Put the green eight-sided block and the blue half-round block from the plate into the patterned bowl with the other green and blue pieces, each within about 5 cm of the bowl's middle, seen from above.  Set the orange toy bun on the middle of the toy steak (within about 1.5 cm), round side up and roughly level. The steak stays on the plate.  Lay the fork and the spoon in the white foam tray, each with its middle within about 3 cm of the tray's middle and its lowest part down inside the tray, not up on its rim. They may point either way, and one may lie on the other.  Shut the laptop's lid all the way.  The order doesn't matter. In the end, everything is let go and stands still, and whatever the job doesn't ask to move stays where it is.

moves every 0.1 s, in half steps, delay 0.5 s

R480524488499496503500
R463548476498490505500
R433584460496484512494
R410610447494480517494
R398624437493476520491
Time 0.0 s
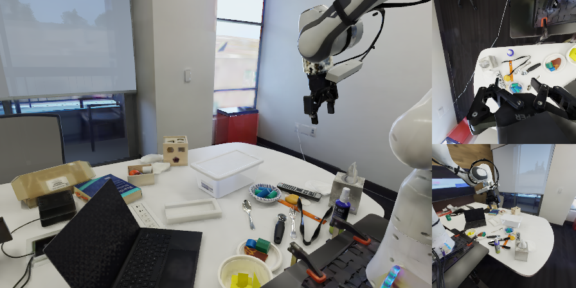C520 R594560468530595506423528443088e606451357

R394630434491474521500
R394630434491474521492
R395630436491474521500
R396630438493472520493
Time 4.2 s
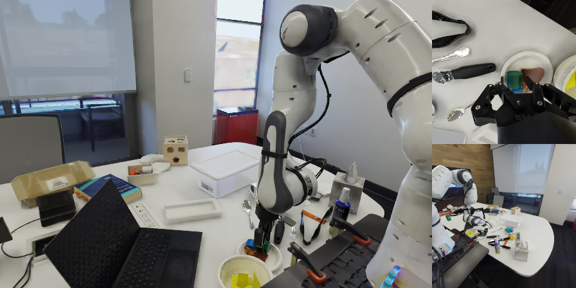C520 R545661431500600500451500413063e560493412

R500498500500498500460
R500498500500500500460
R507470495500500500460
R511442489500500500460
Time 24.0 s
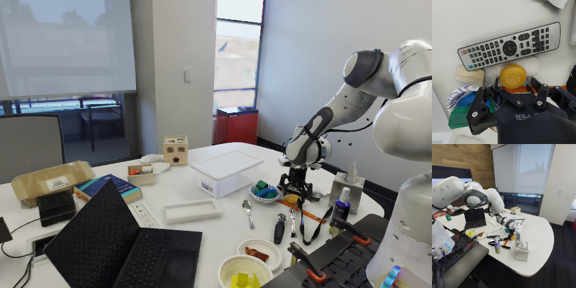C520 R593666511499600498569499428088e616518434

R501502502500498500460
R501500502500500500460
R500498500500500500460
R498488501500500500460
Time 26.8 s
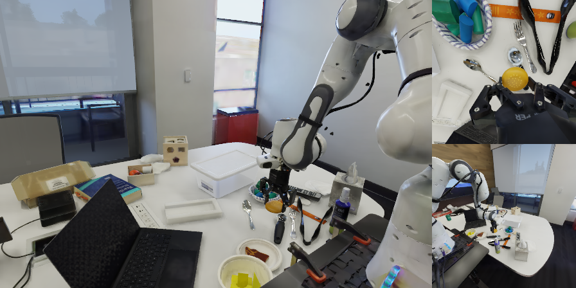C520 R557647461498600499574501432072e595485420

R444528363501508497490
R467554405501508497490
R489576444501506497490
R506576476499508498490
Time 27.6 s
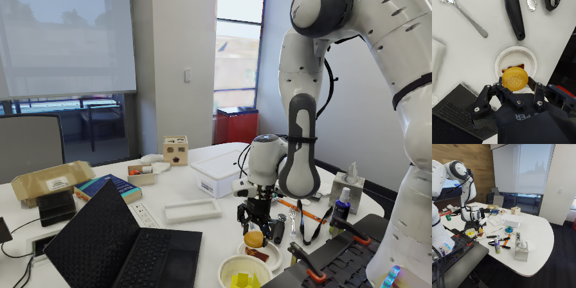C520 R535652421500600500574500433072e561485406

R499508498500508500490
R499502498500508500490
R501498497500510500490
R503498497500510500490
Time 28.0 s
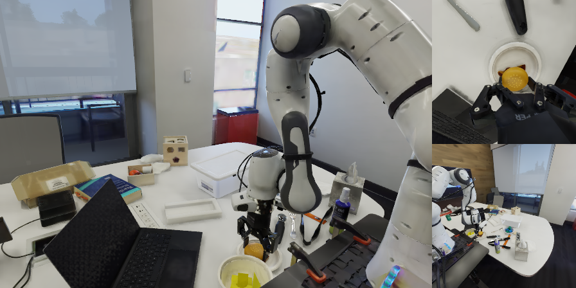C520 R537661421500600500574499433072e553493406

R502498495500510500490
R504498494500508500490
R504498494
R506498493
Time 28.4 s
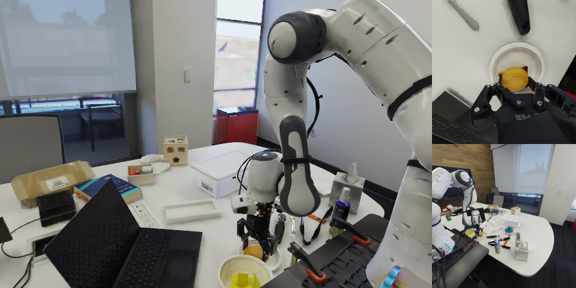C520 R536662421500600500574500433072e552495407

R504496494
R505496496
R501496497
hold
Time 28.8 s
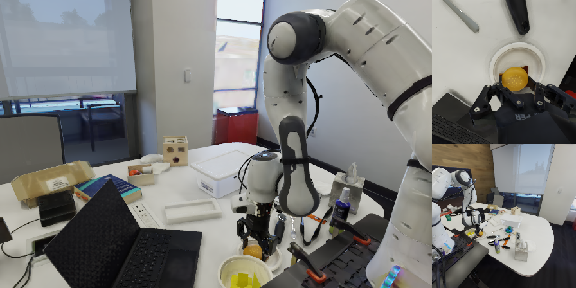C520 R536663421500600500572500430072e552495407

hold
hold
hold
hold
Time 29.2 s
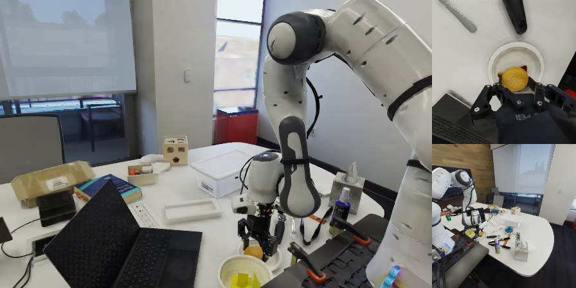C520 R537663421500600500571500430072e551495407

hold
hold
hold
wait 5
R503502501500498500515
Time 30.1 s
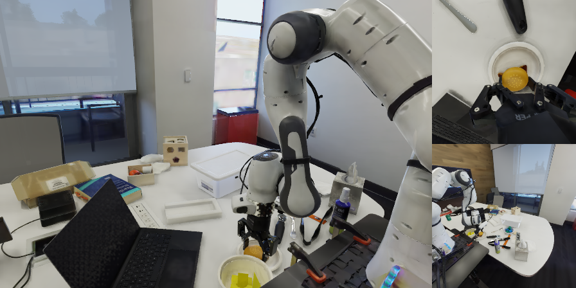C520 R537662421500600500571500430072e551495406

R503502501500498500515
R506470498500498500515
R509438494500498500508
R521414509
R536400527499500498500
R546414540499524498495
R553432548497550499495
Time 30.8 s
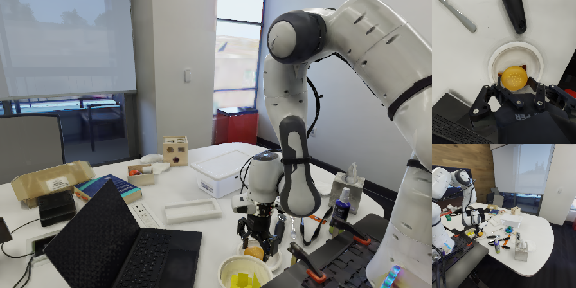C520 R537662421500600500571500430086e553493406

R555454547497568499490
R549472543497580499494
R542482541497584499490
R540488540497588499495
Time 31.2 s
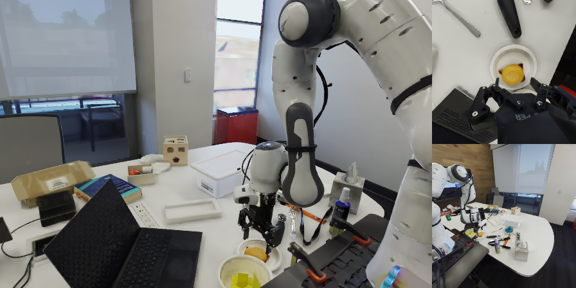C520 R539651423500600501568501427085e560485405

R538490543497588499490
R540490547497588499495
R541490548498590501490
R541490548498590501495
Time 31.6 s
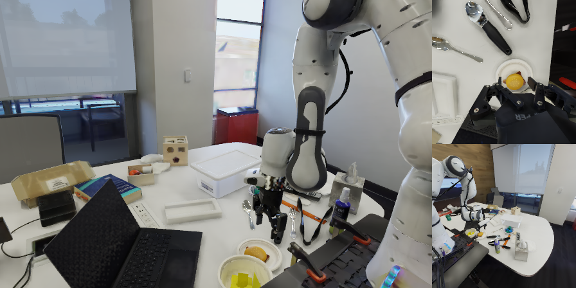C520 R547645432500600501537501407074e571479407

R539492549496590501489
R537492550496588501494
R536494553496588501489
R535494557498590501494
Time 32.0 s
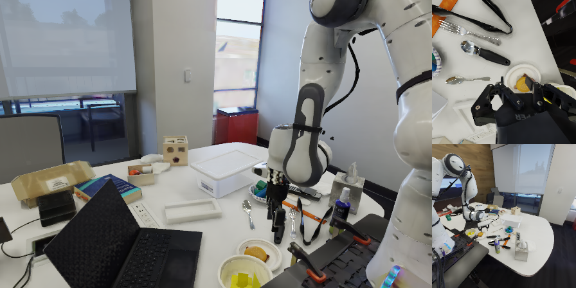C520 R554644439500600501493501400064e576477409

R534494558497590499490
R532496558496590501495
R532496558496588501491
R534498560496588501494
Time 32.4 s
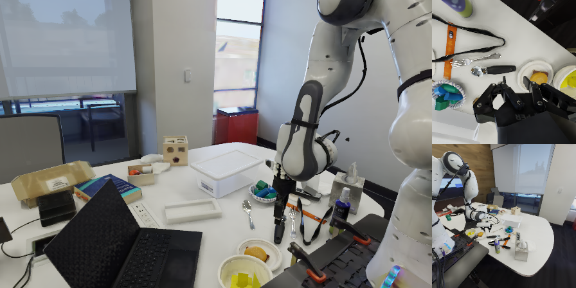C520 R561643445500600501450501413051e581477410

R534500560496590501490
R535502561496590501494
R535508561496590501491
R539512562496590501494
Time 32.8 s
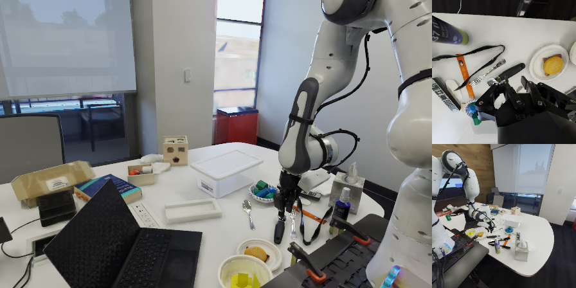C520 R568641453500600501417501444040e583476410

R543528565496574501494
R543542567496558501500
R535576557496536500500
R527606547496520500500
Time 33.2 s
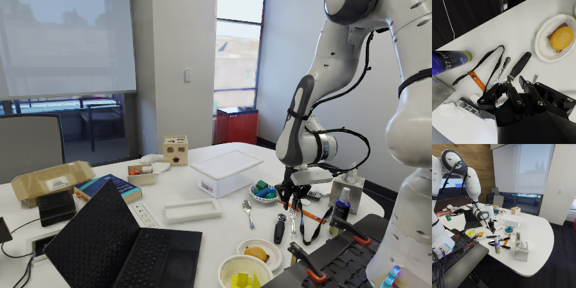C520 R574640460500600501401500486029e585476411

R514612531496510500500
R505606524496506501500
R496578523
R492552523
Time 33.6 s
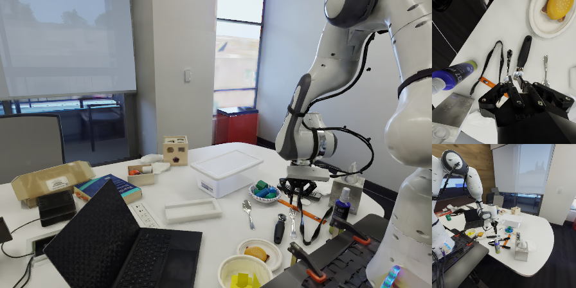C520 R580641468500600502402500518023e586480414

R489532521
R490522519
R491518516
R494518513
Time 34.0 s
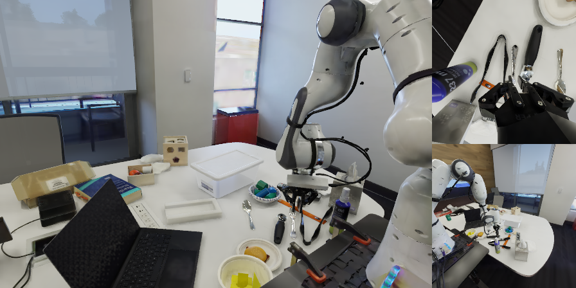C520 R583653469502600499402502521023e586487421

R497516508
R499510503
R498504501
hold
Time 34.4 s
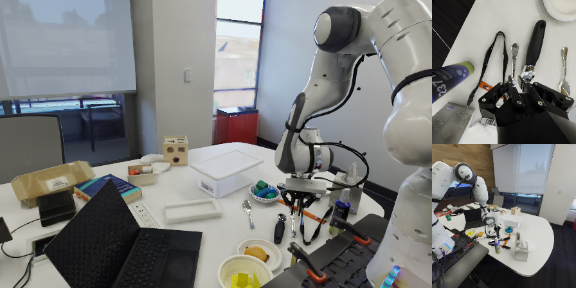C520 R582655471501600499402501522023e586491423

R499496498
R499496498
R501496497
R501496497
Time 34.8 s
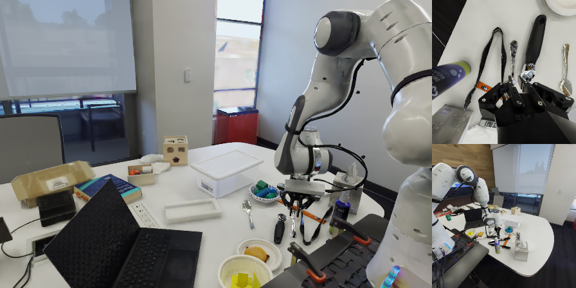C520 R582658472500600499403500523023e587493424

R501496497
R501496497
R501496497
R501496497
R501496497
R501496497
R501496497
R501496497
R501496497
R501496497
R501496497
R501498497
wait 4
R497502482
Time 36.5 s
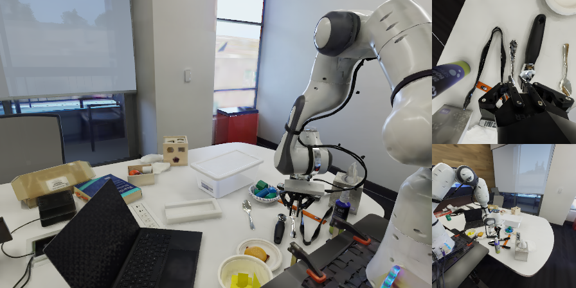C520 R582657472500600500403500523023e587493424

R493504466
R491504461
R491502465
R491500478
R494498490
R495516498
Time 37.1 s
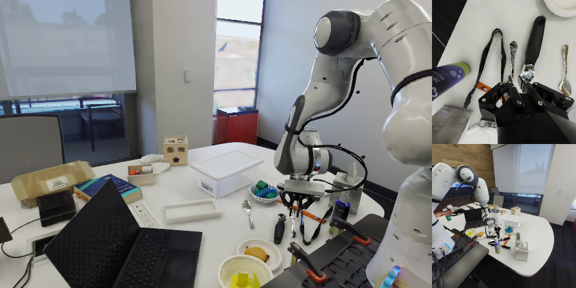C520 R582657470500600499403500522023e587492424

R496534500
R497544497
R498552494
R495544498
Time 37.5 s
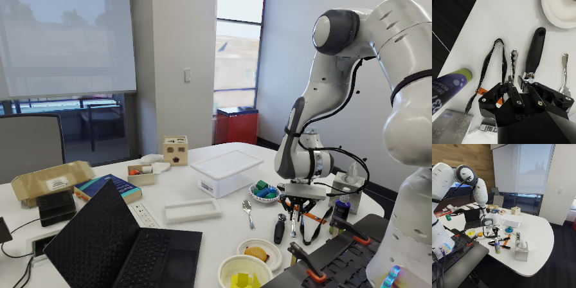C520 R581658466501600499402501522023e586492424

R493536505
R492526512
R491520514
R491518516
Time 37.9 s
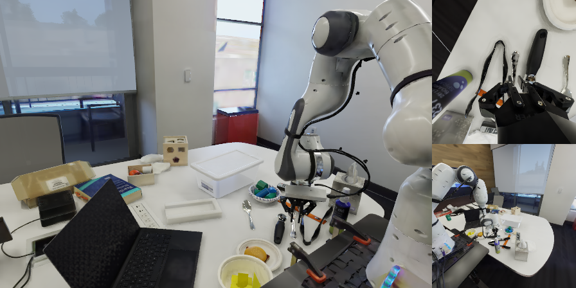C520 R582660464501600499402501522023e586493424

R493518514
R494518511
R497514508
R500510504501500502478
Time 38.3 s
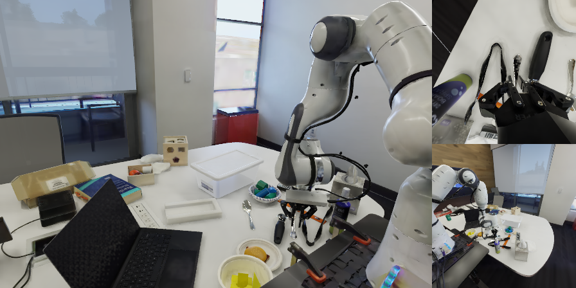C520 R582662463501600498402502521023e585496425

R501504502500500500478
R501500502500498500481
R500496500500498500489
R502470493500498500489
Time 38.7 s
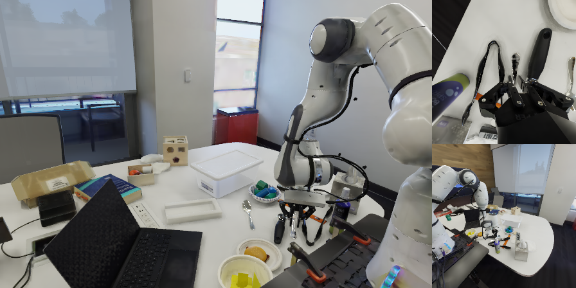C520 R581664464500600499403500522023e586497426

R502444488500498500489
R502410488
R500382485
R466380485497504499490
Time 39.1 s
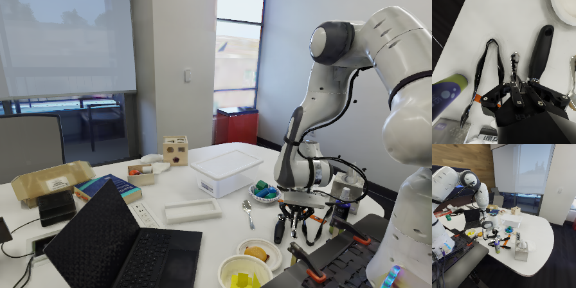C520 R581665465500600500403500523011e586497426

R434388485495508498490
R391418491495524498490
R364444493494536496490
R347468500494544496490
R343484510494548496490
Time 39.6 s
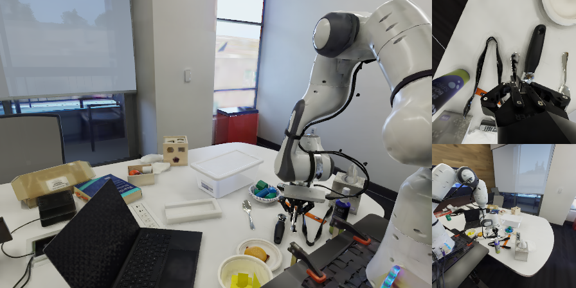C520 R580656467499600502403498523011e585491422

R345492520497552497490
R348500530497552497490
R350506533496554495490
R349508536496554495490
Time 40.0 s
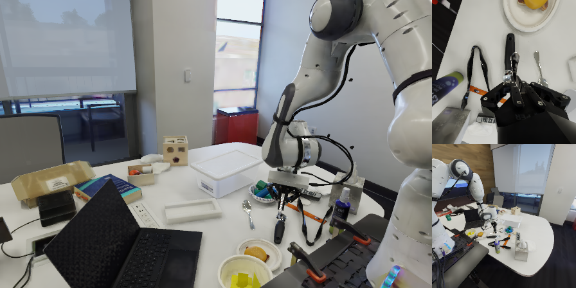C520 R561646468498600501407498536011e576485414

R345510537496554495490
R340510537498552494490
R339510538498552494490
R337510539499552496490
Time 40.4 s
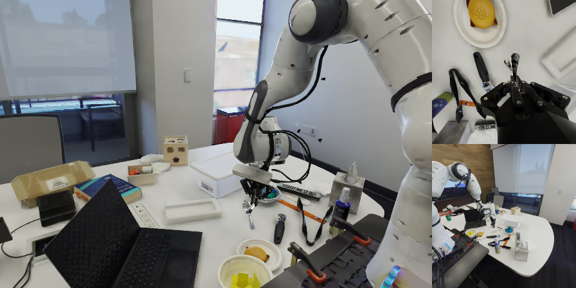C520 R536645470498600501419498558011e561488408

R335512539499552496490
R335514539499552496490
R339528540498546494490
R341540539498540494490
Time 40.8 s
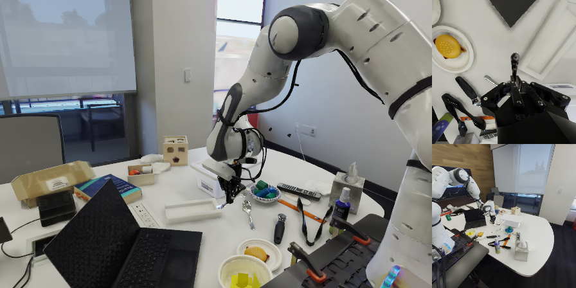C520 R512645475498600500437499578011e549496404

R380564532499526496490
R417582524500514496490
R455580518500506496490
R477568511
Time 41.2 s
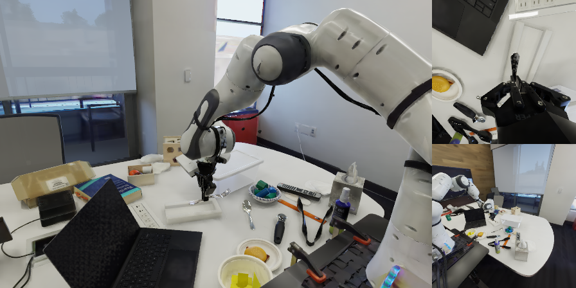C520 R488646479498600500459499591011e541509402

R487542510
R488522507
R489504504
R490498502
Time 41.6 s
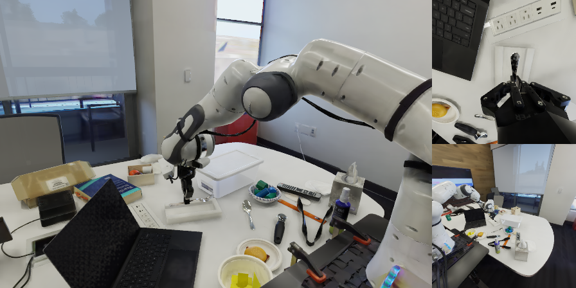C520 R474656482499600500469500595011e537525403

R494500496
R494498496
R496498495
R496498495
